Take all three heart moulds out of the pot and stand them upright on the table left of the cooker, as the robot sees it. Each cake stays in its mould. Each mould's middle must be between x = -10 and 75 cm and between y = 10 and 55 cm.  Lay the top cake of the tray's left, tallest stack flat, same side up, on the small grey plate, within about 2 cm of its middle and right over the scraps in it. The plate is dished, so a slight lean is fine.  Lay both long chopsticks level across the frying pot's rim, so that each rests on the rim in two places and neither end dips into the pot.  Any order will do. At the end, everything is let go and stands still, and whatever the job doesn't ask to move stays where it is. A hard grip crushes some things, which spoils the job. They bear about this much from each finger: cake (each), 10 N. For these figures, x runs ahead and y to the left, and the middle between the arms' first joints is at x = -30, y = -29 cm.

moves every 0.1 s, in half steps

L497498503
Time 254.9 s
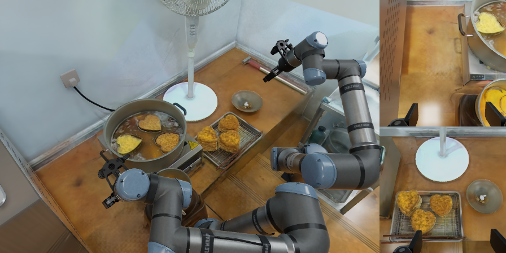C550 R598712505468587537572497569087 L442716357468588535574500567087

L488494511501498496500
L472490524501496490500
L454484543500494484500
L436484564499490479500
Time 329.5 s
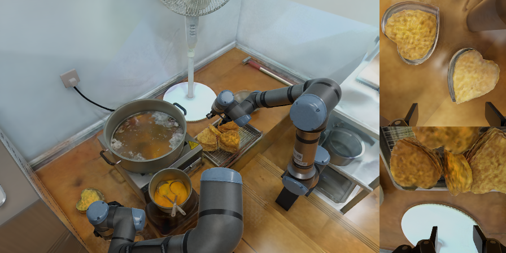C550 R537791514490589545421521442045 L423800341500600500599500487087

R497540495
R497544495
R497546495
R497548495
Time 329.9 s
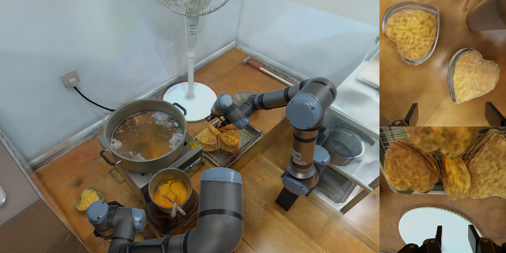C550 R537795514490589545422521442037 L423800341500600500599500487087

R498546496
R498536496
R498532496
R498530496
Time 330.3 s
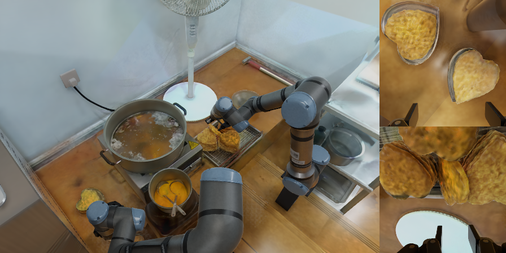C550 R537800513490589545422521442037 L423800341500600500599500487087

R498530496500502500500
R500530497
R500530497
R500528497
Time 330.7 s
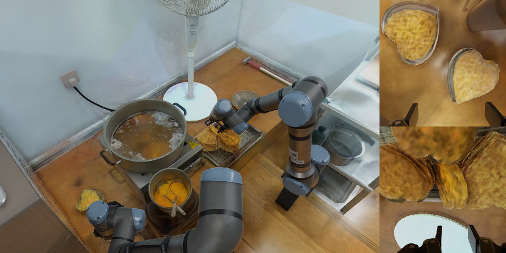C550 R536804513491589545421521442037 L423800341500600500599500487087

R500524497
R500520497
R500518497
R500518497
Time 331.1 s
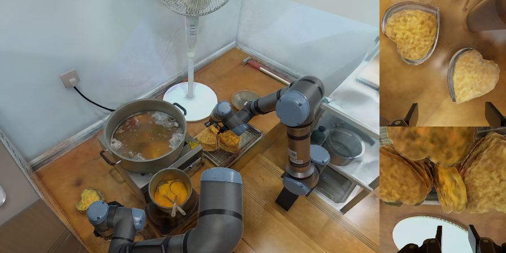C550 R536807513491589545421521442037 L423800341500600500599500487087

R500516497
R498516499
R498514499
R498512499
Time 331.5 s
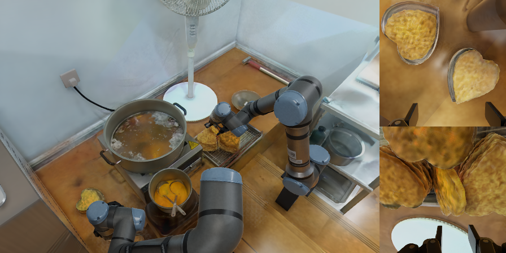C550 R536808512491589545421521442037 L423800341500600500599500487087

R500512497
R501510498
R501510498
R501508498
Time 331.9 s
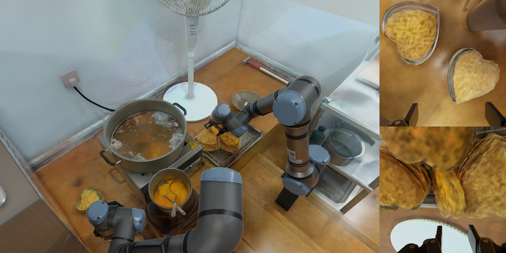C550 R536810512491589545421521442037 L423800341500600500599500487087

R500508500
R500508500
R498508499
R500508497
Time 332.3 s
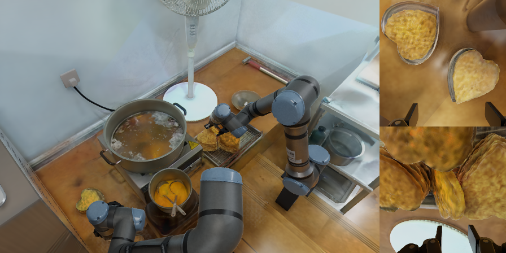C550 R536811512491589545421521442038 L423800341500600500599500487087

R500508497
R501508498
R501508498
R500506500
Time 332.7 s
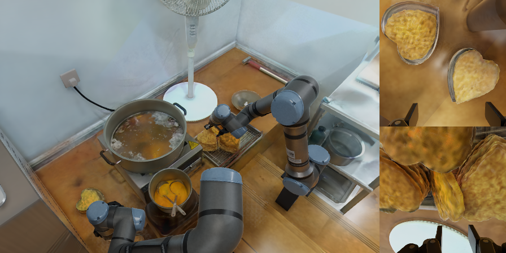C550 R536812512491589545421521442038 L423800341500600500599500487087

R500506500
hold
hold
hold
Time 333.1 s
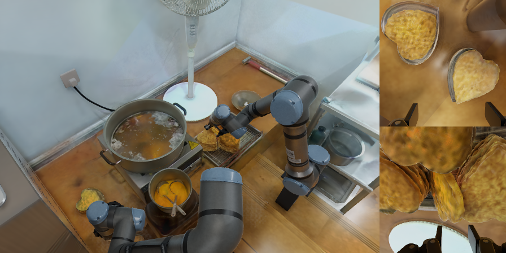C550 R536812512491589545421521442038 L423800341500600500599500487087

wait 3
R501504498
R500506500
R500506500
R500508500
R500508500
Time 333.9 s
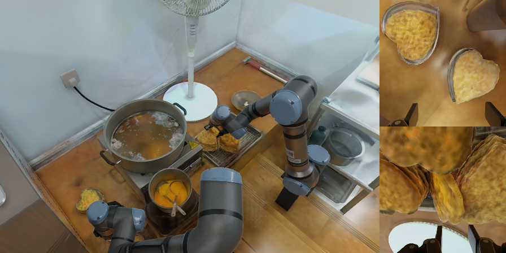C550 R536813512491589545421521442038 L423800341500600500599500487087

R500508500
R500506500
R500506500
R500506500500502500500
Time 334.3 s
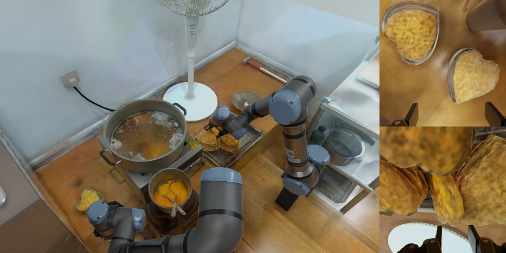C550 R536814512491589545421521442038 L423800341500600500599500487087

R500508500
R502508501
R500508503
R500508503
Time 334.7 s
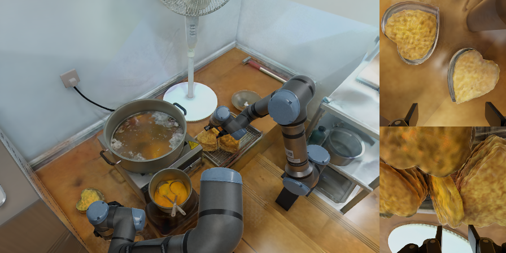C550 R536815512491589545421521443038 L423800341500600500599500487087

R499508502
R500506500
R500506500
R500506500
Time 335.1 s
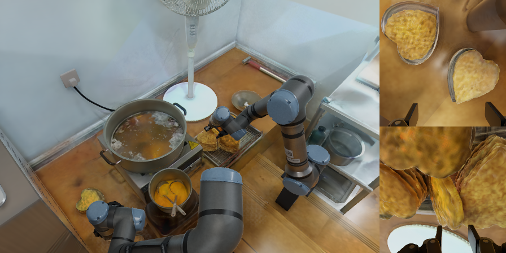C550 R536816512491589545421521443038 L423800341500600500599500487087

R502508501
R502508501
R502508501
R499508502
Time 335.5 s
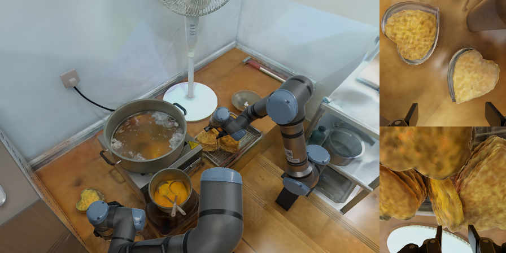C550 R536817512491589546421521443038 L423800341500600500599500487087

R500508503
R499508502
R500506503500500500494
R500506503499500502494
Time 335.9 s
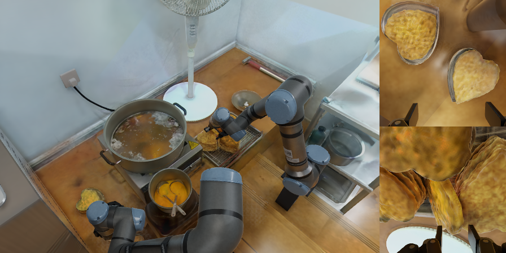C550 R536818512491589545421521443038 L423800341500600500599500487087

R500506503499500502494
R502508501
R502508501
R502508501
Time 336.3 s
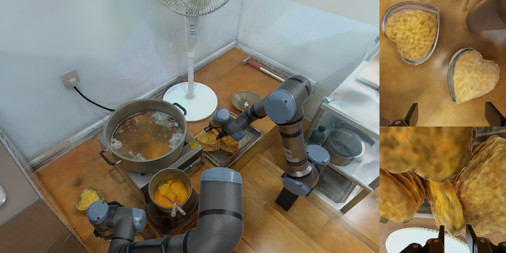C550 R536818512490589545420520443032 L423800341500600500599500487087

R502508501
R502506501
R503506503
R503504503
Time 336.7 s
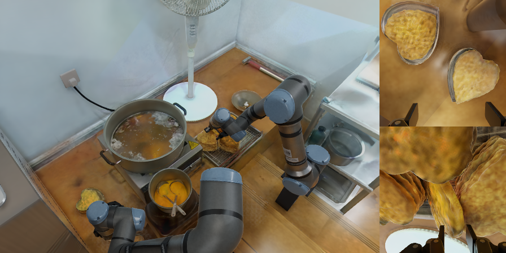C550 R536819512490589545420520443032 L423800341500600500599500487087

R505502504
R506502505
R506502505
R506502505
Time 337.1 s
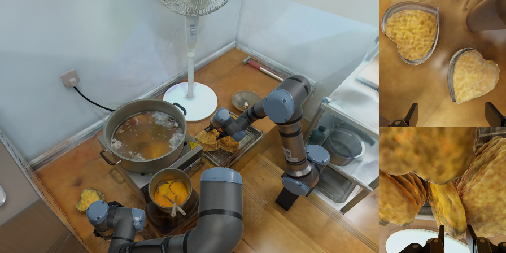C550 R537819513490589545420520443032 L423800341500600500599500487087

R506502505
R506500505
R506500505
R506500505
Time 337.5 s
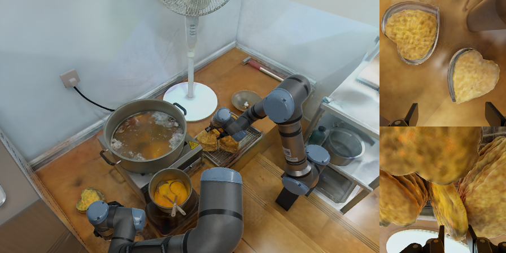C550 R537820513490589545420520443032 L423800341500600500599500487087

R506500505
R506500505
R506498505
R506498505
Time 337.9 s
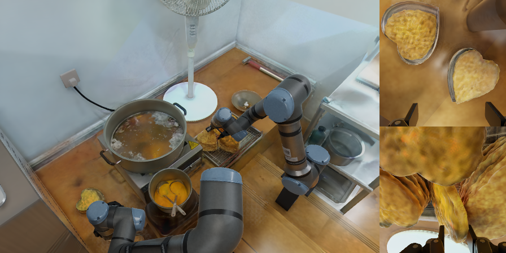C550 R538820514490589545420520443032 L423800341500600500599500487087

R506498505
R505498507
R505498507
R505498507
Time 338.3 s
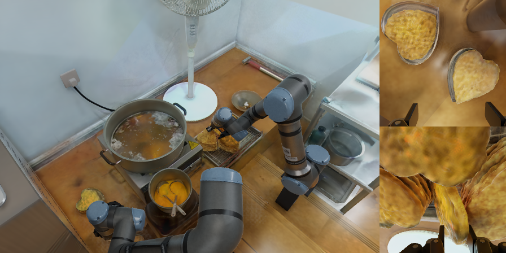C550 R539820514491589545420520443032 L423800341500600500599500487087

R506496505
R506496505
R506496505
R506496505
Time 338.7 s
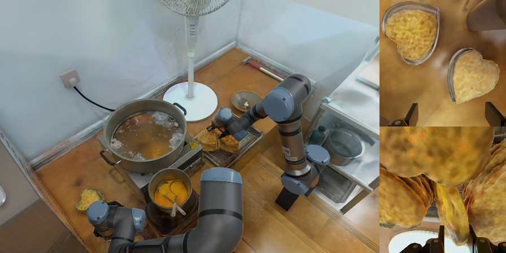C550 R540820515491589545420520443032 L423800341500600500599500487087

R506498505
R505498507
R505498507
R505498507
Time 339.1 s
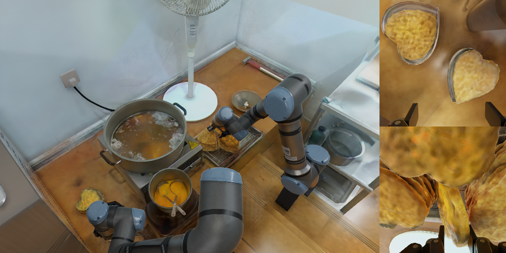C550 R541820515491589545420520443032 L423800341500600500599500487087

R506498505
R506498505
R506498505
R506496505
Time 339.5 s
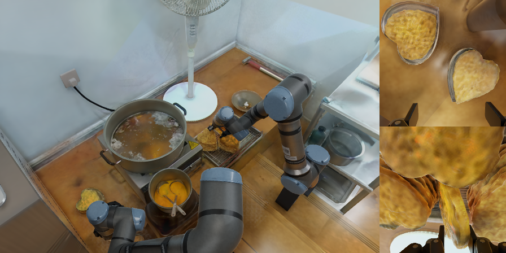C550 R541820516491589545420520443032 L423800341500600500599500487087

R508496506
R505496507
R505498507503500500495
R505498507503500500495
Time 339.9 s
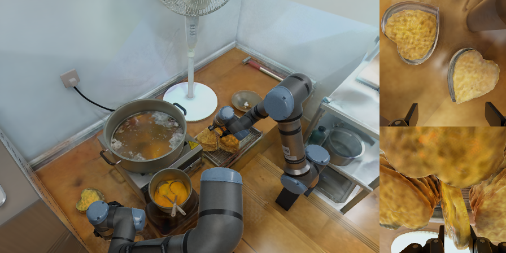C550 R542820517490589545420520443032 L423800341500600500599500487087

R506498505503500500495
R508500506
R508502506
R506502505
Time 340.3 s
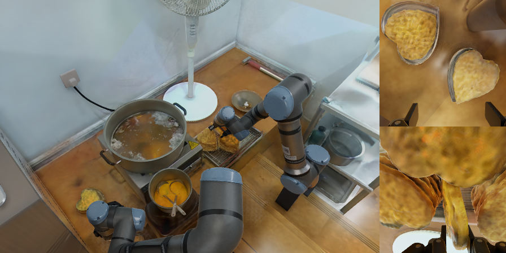C550 R543820517491588546420521443027 L423800341500600500599500487087

R506502505
R506502505
R506502505
R506502505500500497500
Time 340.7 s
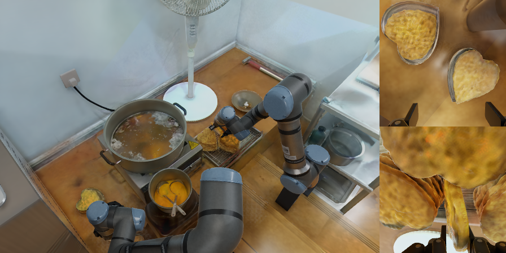C550 R543820518491588546420521443027 L423800341500600500599500487087

R506502505
R506502505
R506502505
R505500504
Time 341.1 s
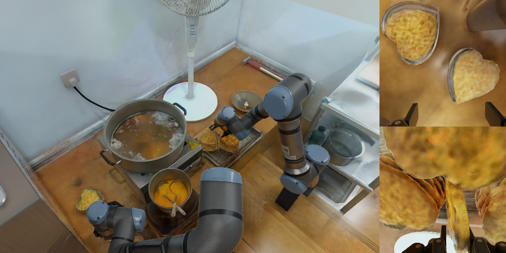C550 R544820518491588546421522443027 L423800341500600500599500487087

hold
hold
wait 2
R500500500500500500491
R500500500500500500491
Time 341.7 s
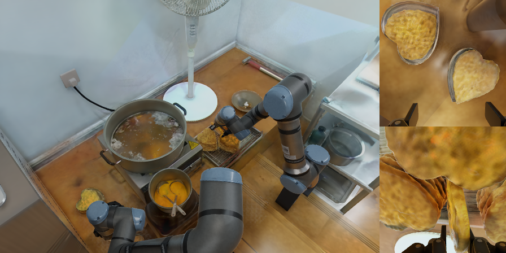C550 R544821518492588546421522443027 L423800341500600500599500487087

R500500500500500500491
hold
hold
hold
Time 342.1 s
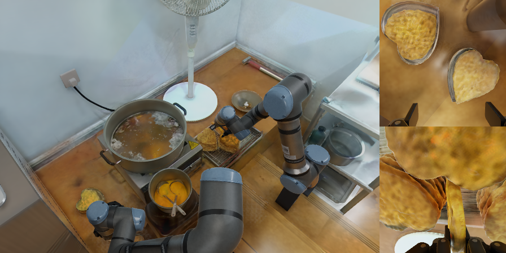C550 R545821518492588546421522443018 L423800341500600500599500487087

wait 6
R496500499
R493498496
R491498495500500503500
R491500492
R491500492497498503500
R491500492
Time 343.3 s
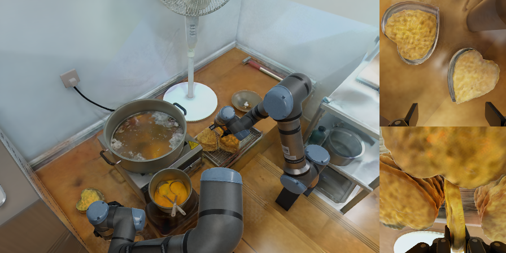C550 R544820518491588546420522443018 L423800341500600500599500487087

R491500492
R492500494497498503500
R492500494
R491498495
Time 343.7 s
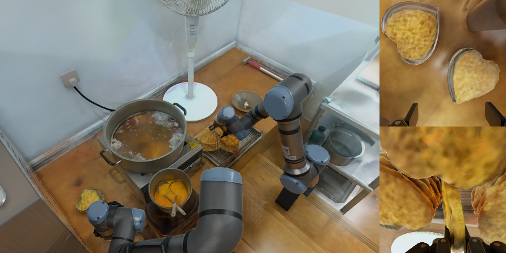C550 R543821517490589545421520442018 L423800341500600500599500487087

R492498494
R492498494497500503500
R491498495
R491498495
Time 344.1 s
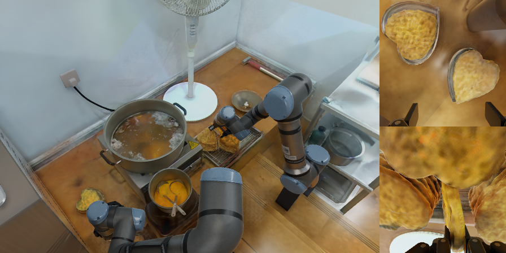C550 R542820516489589544421519442018 L423800341500600500599500487087

R491500495
R492500494499500504500
R492500494
R494500495
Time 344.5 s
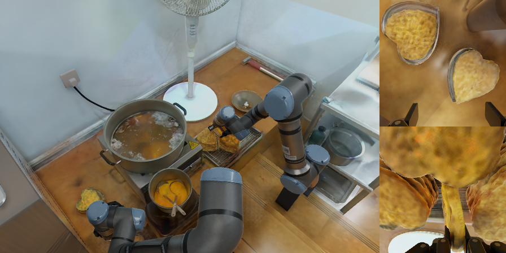C550 R541820516488589544420518442018 L423800341500600500599500487087

R495500496
hold
hold
hold
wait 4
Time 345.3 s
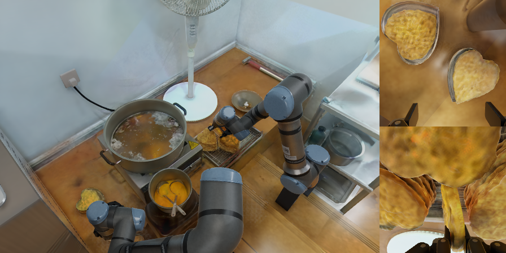C550 R541820516487589544420517442018 L423800341500600500599500487087

R500500500500500497500
R498500499501500496500
R497500500
R497498500505500491500
R497498500507500488500
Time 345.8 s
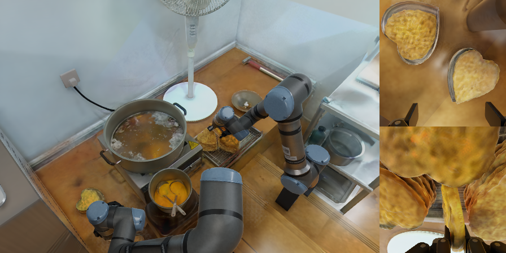C550 R540820515489589544421519442018 L423800341500600500599500487087

R499498502513500485500
R499498502514500483500
R499498502515500482500
R499498502514500480500
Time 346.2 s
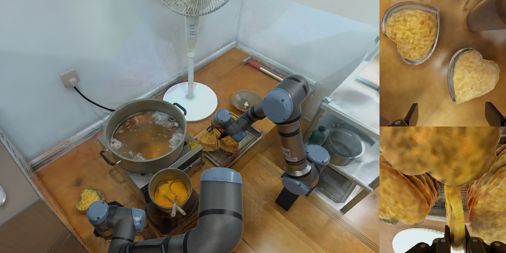C550 R540820515495587549422528443018 L423800341500600500599500487087

R497498500514500480500
R498498499514500480500
R498498499514500480500
R498498499514500480500
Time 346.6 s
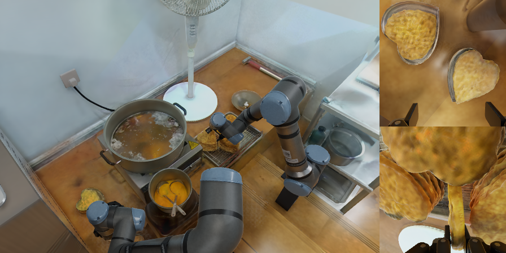C550 R540820515502585553425536445018 L423800341500600500599500487087

R499498502514500483500
R499498502514500483500
R499498502513500485500
R499498502512500486500
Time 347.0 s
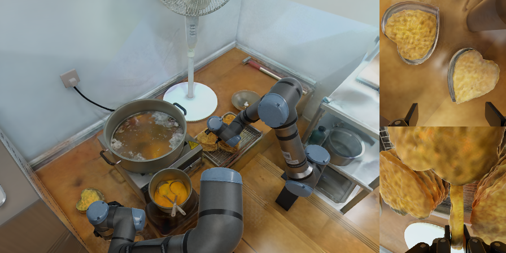C550 R540820515509580559428546448018 L423800341500600500599500487087

R500498500509500489500
R500498500505500494500
hold
hold
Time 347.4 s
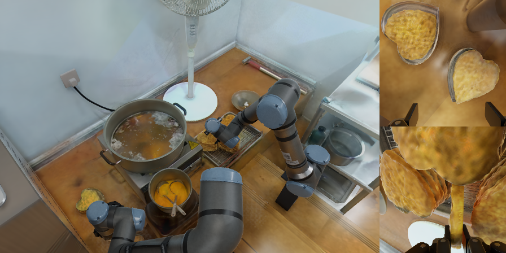C550 R540819515511579561430550449018 L423800341500600500599500487087

hold
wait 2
R497500500504500495500
R497500500505500491500
R492496501509500486500
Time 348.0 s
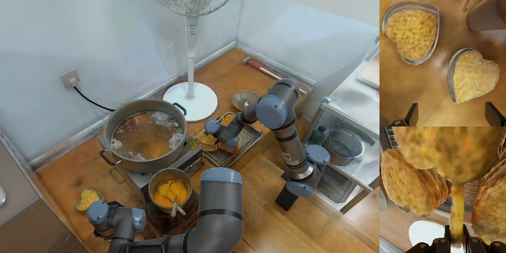C550 R539819515513578562431552450018 L423800341500600500599500487087

R486494498511500483500
R477486499515500479500
R469478497519500474500
R467468496521500471500
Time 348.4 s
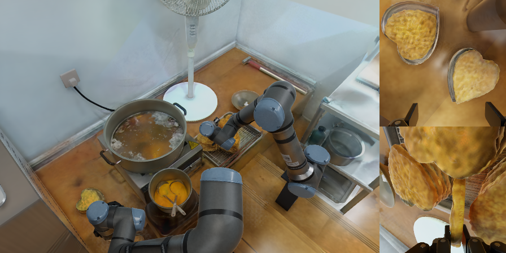C550 R537818515519572566436560453018 L423800341500600500599500487087

R465458495523498470500
R474452494518498476500
R481448495514498480500
R488446495509500486500
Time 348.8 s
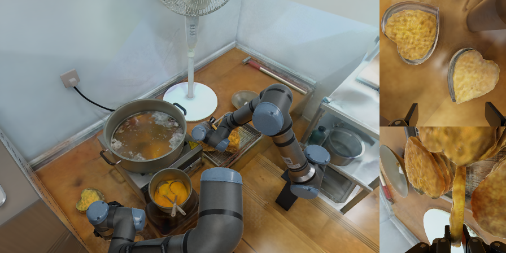C550 R534813514526564572443570458018 L423800341500600500599500487087

R493444496508500491500
R497440500506502492500
R502438501505504494500
R505436504505504494500
